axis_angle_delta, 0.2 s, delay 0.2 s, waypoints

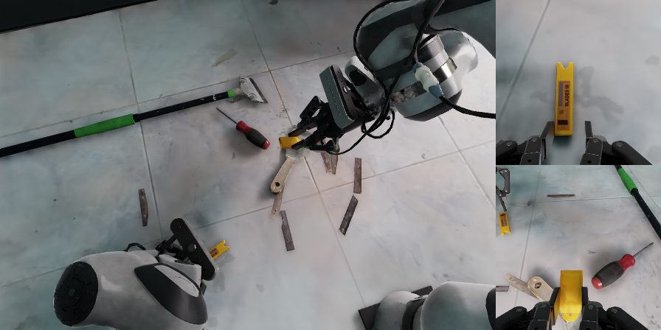R 439 -199 108, 8 73 -68, 99 -10 1, 27. L 240 95 28, 8 -27 -96, -94 -34 1, 39. Camera 148 -5 755, 38 -10 -92, -28 -96 -1

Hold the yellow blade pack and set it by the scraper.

right position: 0.0 0.0 0.0; rotation: -0.16 0.77 0.61 0.3; gripper: 0.0
left position: 0.8 0.2 -1.4; rotation: 1.00 -0.04 0.00 1.5; gripper: 3.9
